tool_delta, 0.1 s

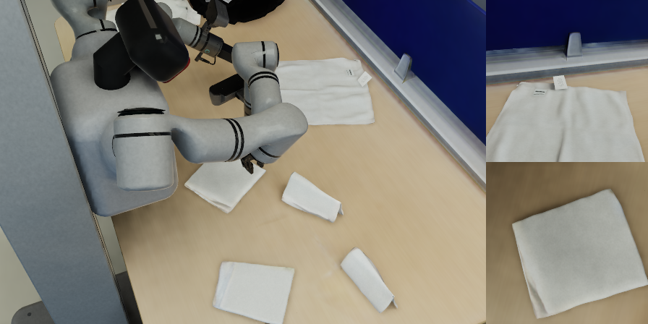R 31 966 871, 0 100 0, 77 0 64, 27. L 43 939 1216, 82 56 10, 14 -2 -99, 64. Camera 1082, 0 74 67, 100 0 0

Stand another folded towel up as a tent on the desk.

R515477519500500494501
